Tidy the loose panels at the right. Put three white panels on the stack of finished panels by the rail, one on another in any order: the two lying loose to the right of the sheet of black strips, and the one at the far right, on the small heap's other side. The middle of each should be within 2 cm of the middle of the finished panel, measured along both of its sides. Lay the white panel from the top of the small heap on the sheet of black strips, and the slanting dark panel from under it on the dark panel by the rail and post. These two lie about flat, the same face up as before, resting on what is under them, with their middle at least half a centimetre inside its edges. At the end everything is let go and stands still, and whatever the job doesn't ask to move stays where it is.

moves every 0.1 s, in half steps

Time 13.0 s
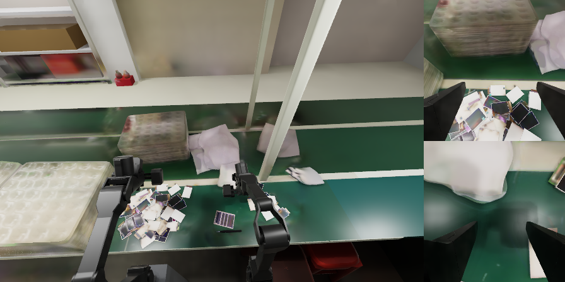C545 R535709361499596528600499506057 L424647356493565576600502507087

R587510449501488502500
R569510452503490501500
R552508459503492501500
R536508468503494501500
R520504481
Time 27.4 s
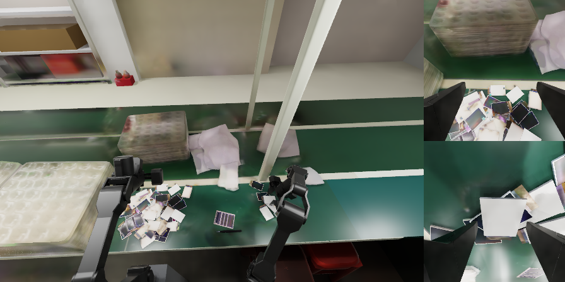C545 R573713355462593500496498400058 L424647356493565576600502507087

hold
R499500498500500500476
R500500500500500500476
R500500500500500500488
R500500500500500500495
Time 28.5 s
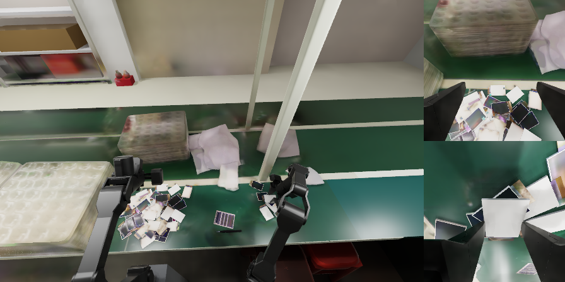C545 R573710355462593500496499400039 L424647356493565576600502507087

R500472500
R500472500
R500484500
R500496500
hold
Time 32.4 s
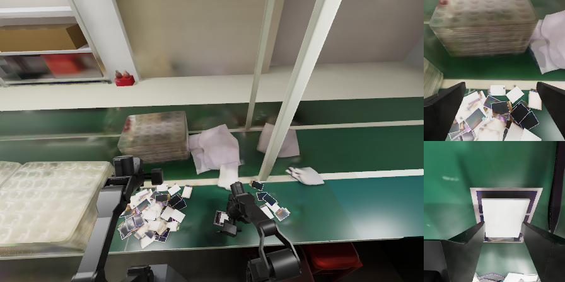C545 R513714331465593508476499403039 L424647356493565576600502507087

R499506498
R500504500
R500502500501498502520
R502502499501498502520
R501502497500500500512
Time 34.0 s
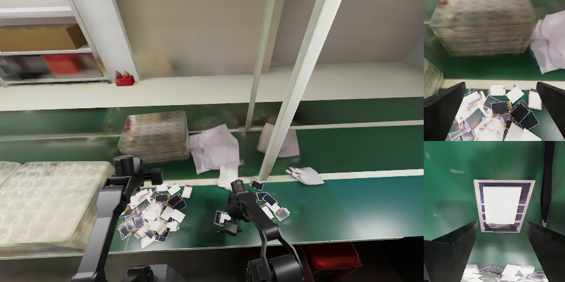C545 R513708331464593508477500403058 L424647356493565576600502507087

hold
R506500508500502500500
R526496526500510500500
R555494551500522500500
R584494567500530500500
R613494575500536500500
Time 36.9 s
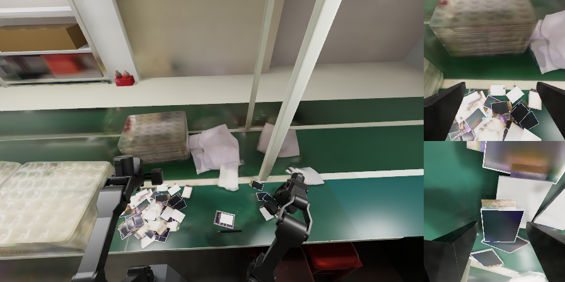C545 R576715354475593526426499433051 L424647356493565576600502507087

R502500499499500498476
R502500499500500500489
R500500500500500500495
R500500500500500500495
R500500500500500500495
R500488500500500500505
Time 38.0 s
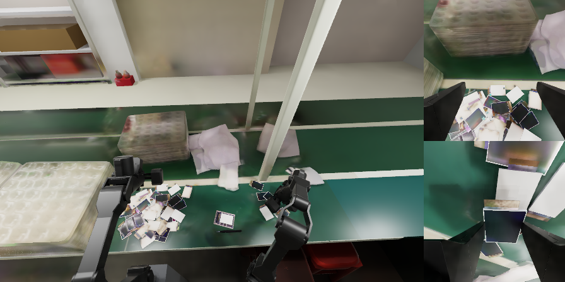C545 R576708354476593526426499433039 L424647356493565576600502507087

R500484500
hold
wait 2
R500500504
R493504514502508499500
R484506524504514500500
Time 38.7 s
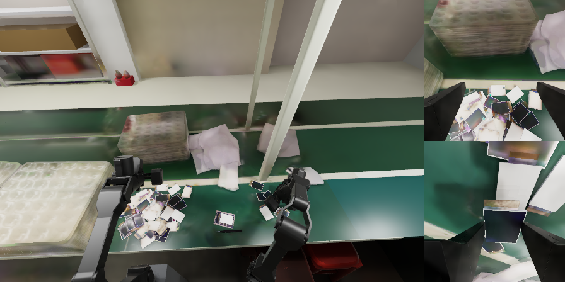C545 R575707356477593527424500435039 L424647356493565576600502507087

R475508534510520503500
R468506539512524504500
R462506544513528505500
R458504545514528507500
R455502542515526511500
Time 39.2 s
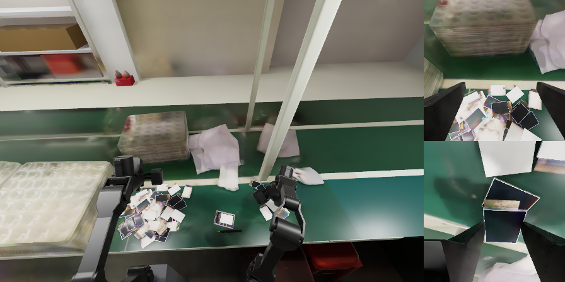C545 R567709365481590540412503452039 L424647356493565576600502507087

R456498535513524512500
R460496529512520513500
R470498521510516509500
R482498514507510506500
R493500505
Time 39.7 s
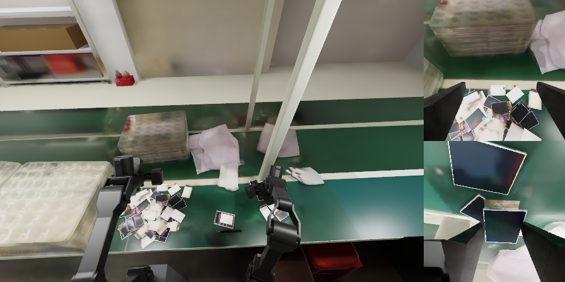C545 R558708371481584551406499467039 L424647356493565576600502507087

hold
hold
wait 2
R500500506500508500500
R502502514500518500500
R505504517500524500500
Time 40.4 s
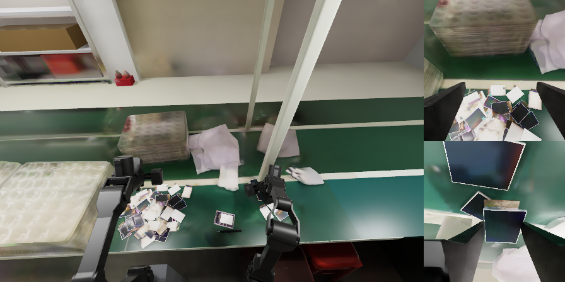C545 R558708373485584552403499474039 L424647356493565576600502507087

R505506517500522500500
R503510512498518501500
R503510512500516500500
R502512510500512500500
R501514508500510500500
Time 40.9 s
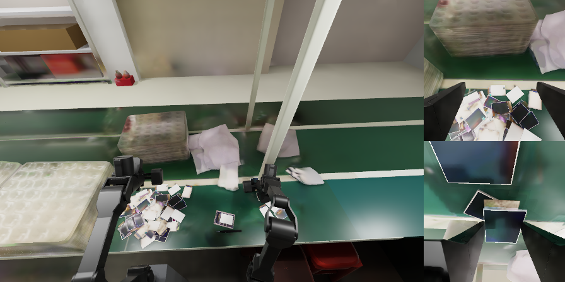C545 R559711376493584554401500488039 L424647356493565576600502507087

R502514504500506500500
R502514499
R501512497
R500510500
R500506500500500500520
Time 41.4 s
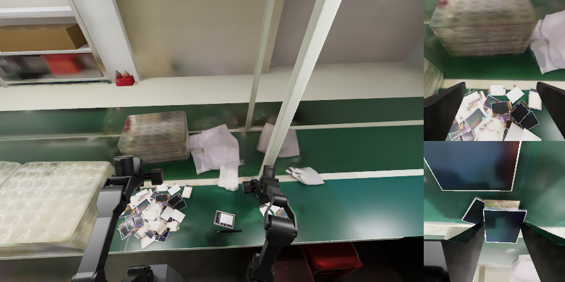C545 R559713376494584554400499490039 L424647356493565576600502507087

R500502500500500500520
R501500497498500501512
hold
hold
hold
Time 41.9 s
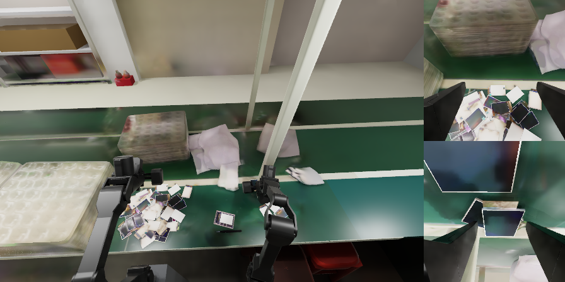C545 R559713376494584553400499490057 L424647356493565576600502507087

hold
R500488500
R502476499
R501482502
R494484500
R488480496
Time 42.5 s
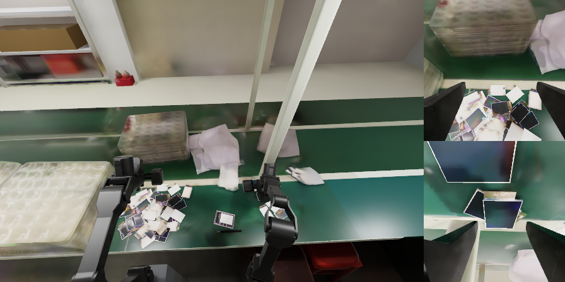C545 R559710376494584553401499490057 L424647356493565576600502507087

R488480498
R488480498
R487478499
R488482496
R495490498
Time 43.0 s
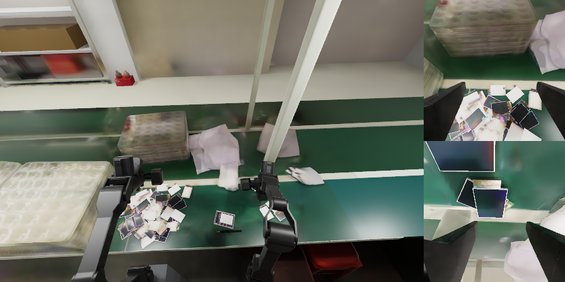C545 R555705376494584553401499489057 L424647356493565576600502507087

hold
hold
hold
R505504491497498497500
R516518465485494491500
R530530431470488484500
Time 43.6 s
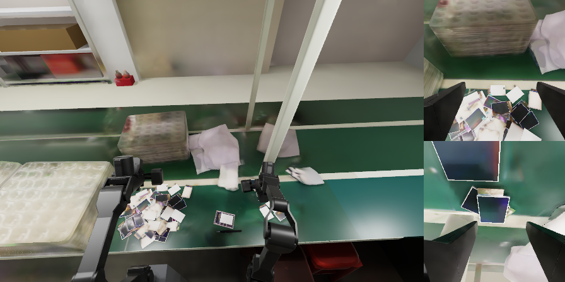C545 R557706371495588548401502487057 L424647356493565576600502507087

R537538400456482481500
R538534383447476483500
R533526374447474487500
R525516382451472492500
R518506402460476497500
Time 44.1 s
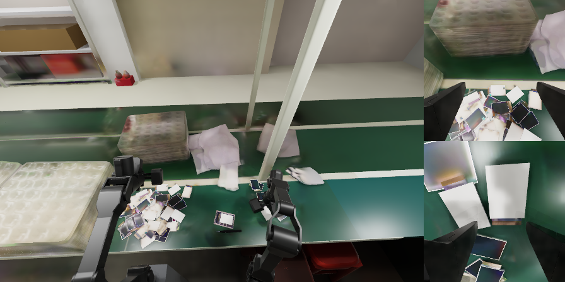C545 R566712343500600508407503464057 L424647356493565576600502507087

R509502438474486500500
R503500475489494500500
R500500496
hold
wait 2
R504504490
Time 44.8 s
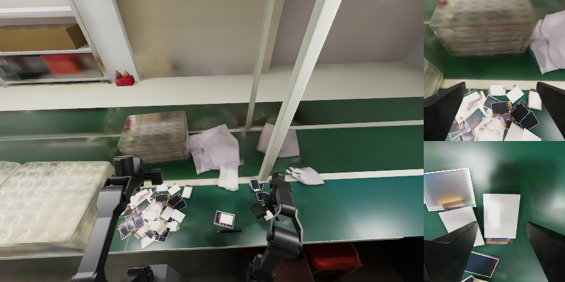C545 R566712338499600500408500460057 L424647356493565576600502507087

R504508479
R504514477
R502518484
R501512491
R500512496
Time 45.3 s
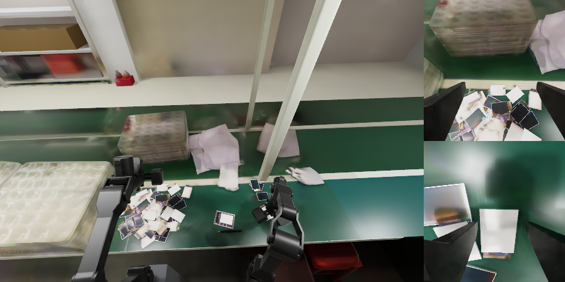C545 R567715334499600500408500460057 L424647356493565576600502507087

R499514498
R499512498
R500510500
R499506498
R499504498
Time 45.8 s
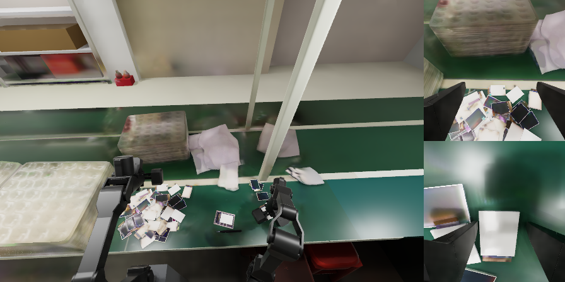C545 R567716334500600501408500460058 L424647356493565576600502507087

R499504498499500503476
R499504498499500503476
R499504498501500502487
R499504498500500500495
R497504497498500501495
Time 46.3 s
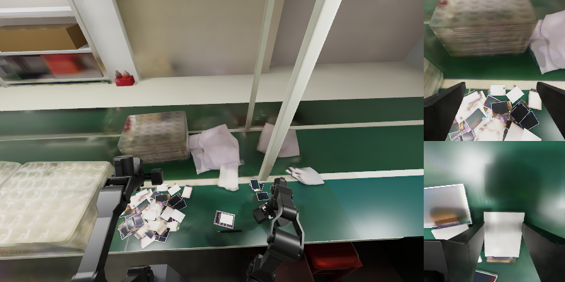C545 R567716334499600502408500460039 L424647356493565576600502507087

R498504496498500501495
R498492496498500501505
R499480498
R499476503
R498474501
R500472500
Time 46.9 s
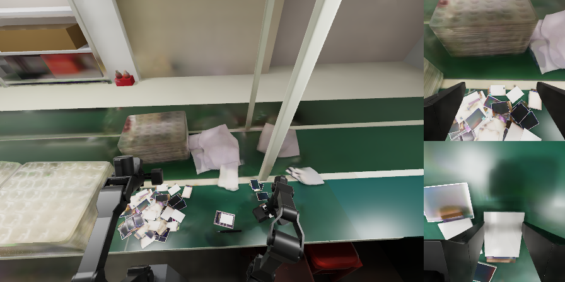C545 R567711334499600501409499460039 L424647356493565576600502507087

R500474500
R500486500
R500496500
hold
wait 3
R497498503500496500500
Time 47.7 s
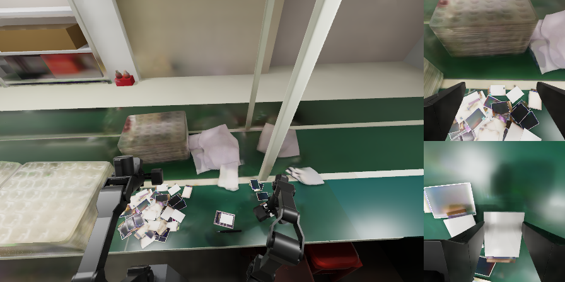C545 R567709334499600501409499460039 L424647356493565576600502507087

R490496517500486500500
R481494534502472499500
R469490552502456499500
R458486565503444497500
R442486576503434497500
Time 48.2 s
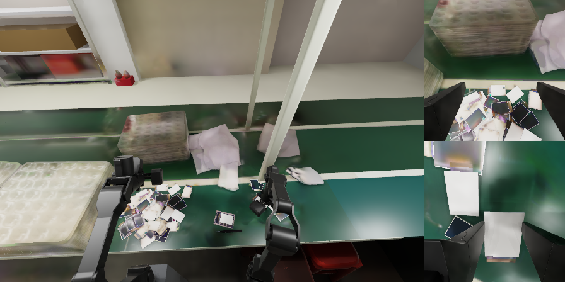C545 R560706346499600502427501432039 L424647356493565576600502507087

R426486582503424497500
R408486587503416497500
R390486586505410496500
R375488580505406496500
R361492572505402496500
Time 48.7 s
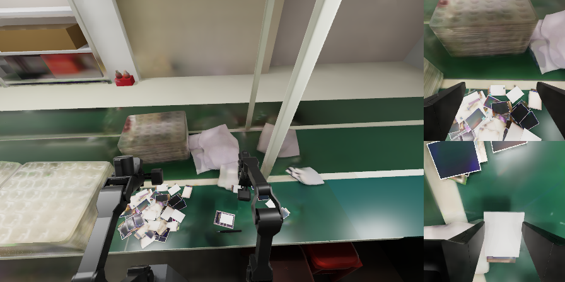C545 R533704367498600505495505400039 L424647356493565576600502507087

R349494560505402496500
R341498544505402496500
R336500526507404495500
R337502513507408495500
R343506497507412495500
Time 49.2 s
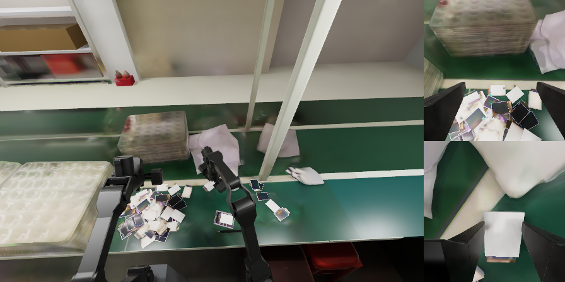C545 R492704375495600507571509430039 L424647356493565576600502507087

R354506486507420495500
R370508478505428496500
R387508473506438498500
R411508474506450498500
R437506478504464498500
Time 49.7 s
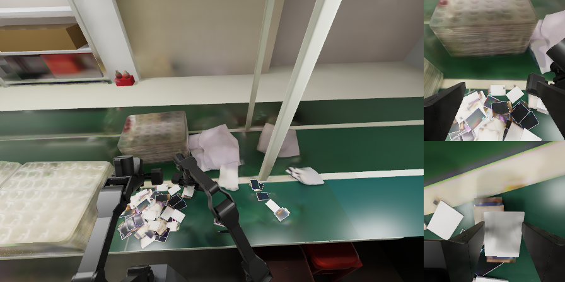C545 R464706369492599508597510479039 L424647356493565576600502507087

R462502487502480499500
R487502495499492498500
hold
hold
hold
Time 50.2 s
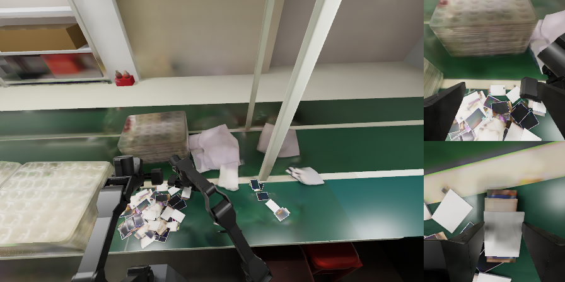C545 R460707368492599508598509484039 L424647356493565576600502507087

hold
R499506509
R495508519
R496514521
R496518517
R499518509
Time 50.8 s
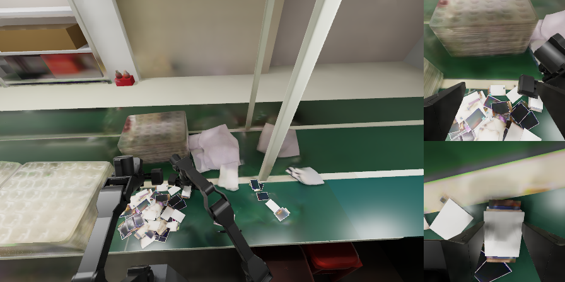C545 R460710371493599508598509484039 L424647356493565576600502507087

R500514504
R500510500
R500508500
R500502500501500502520
R500502500501500502520
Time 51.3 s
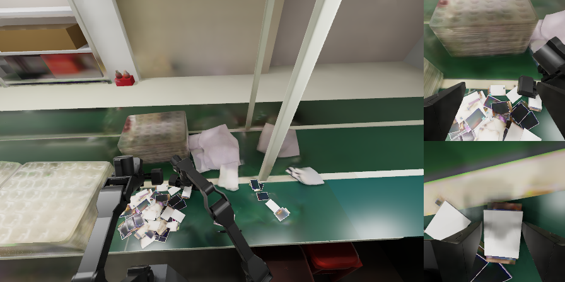C545 R460712371492599508598509484054 L424647356493565576600502507087

R501502502500500500512
hold
hold
hold
hold
R500488500
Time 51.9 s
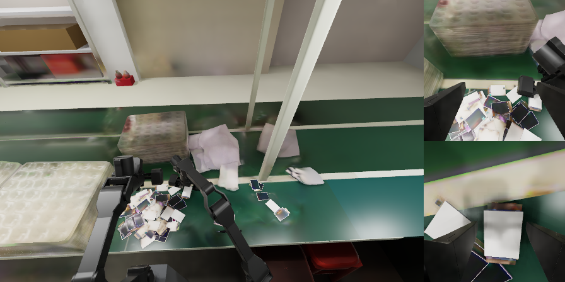C545 R460712371492599508598509484058 L424647356493565576600502507087

R500476500
R498478501
R499478498
R503476497
R504480498
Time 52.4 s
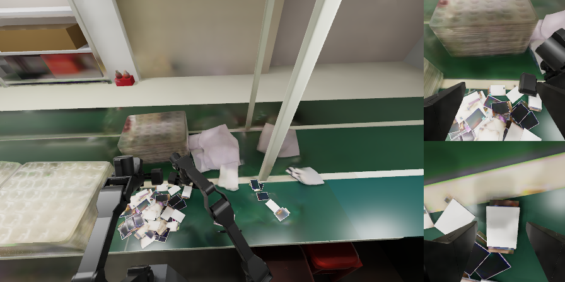C545 R460707371492599508598509484058 L424647356493565576600502507087

R504480494
R508480488
R512478487
R512478487
R511478485
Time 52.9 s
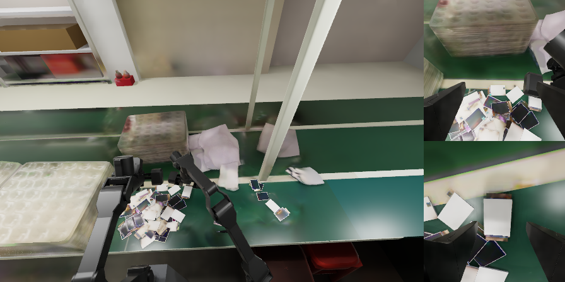C545 R462702369492599508598509484058 L424647356493565576600502507087

R510478487
R509478485
R511480485
R512478482
R509486490
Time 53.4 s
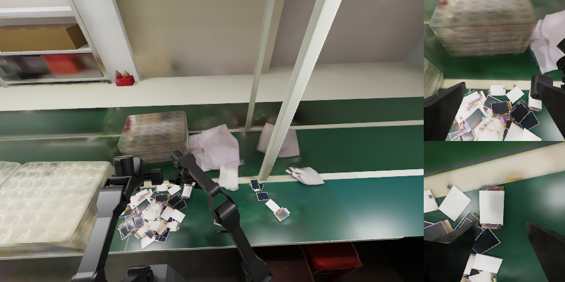C545 R465696365492599508598509484058 L424647356493565576600502507087

R503496497
hold
hold
hold
hold
